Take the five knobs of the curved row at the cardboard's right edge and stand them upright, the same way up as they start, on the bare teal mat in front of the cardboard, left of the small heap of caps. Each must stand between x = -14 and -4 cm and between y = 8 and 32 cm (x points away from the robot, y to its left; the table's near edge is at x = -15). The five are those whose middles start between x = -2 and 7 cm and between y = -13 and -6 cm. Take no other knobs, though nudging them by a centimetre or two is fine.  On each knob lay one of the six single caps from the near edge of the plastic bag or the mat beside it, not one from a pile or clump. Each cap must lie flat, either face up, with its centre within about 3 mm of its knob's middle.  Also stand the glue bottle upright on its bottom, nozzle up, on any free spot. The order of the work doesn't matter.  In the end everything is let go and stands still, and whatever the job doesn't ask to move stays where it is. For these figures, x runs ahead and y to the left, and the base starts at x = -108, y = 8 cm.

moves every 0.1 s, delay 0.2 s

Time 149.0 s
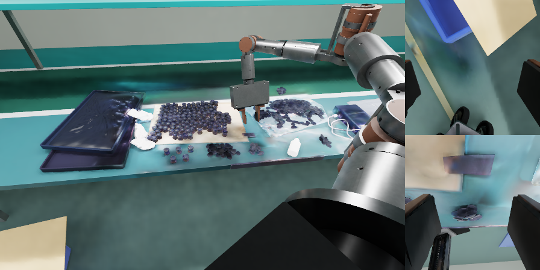C544 R557628407510592462599493509047e610552389 L333658265485597519524485596072e397638230 E465543

R557506475497526503500e564503455
R546507472496523503500e554505454
R540507471495521504500e546506455
R530507472496519504500e538507458
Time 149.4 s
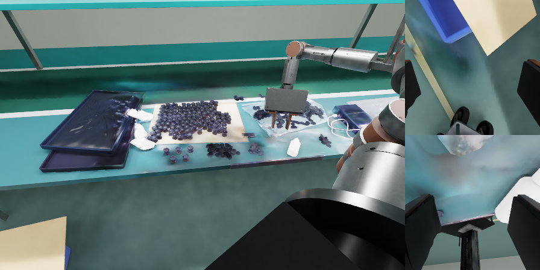C544 R582630398490590457596497471047e638552372 L333658266485597519524485596072e397638230 E465543

R519505477497515504500e528507464
R514504482497510502500e519506474
R508502490499506501500e511504485
R502501496e504501493
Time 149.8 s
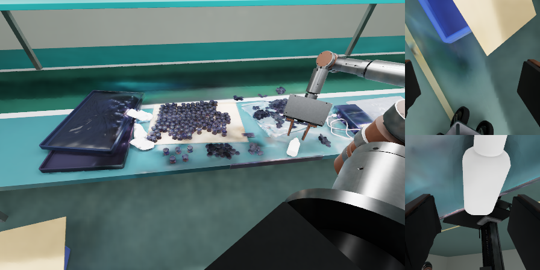C544 R591633388476587457587499451047e650554359 L333658265485597519524485596072e397638230 E465543

hold
hold
hold
hold
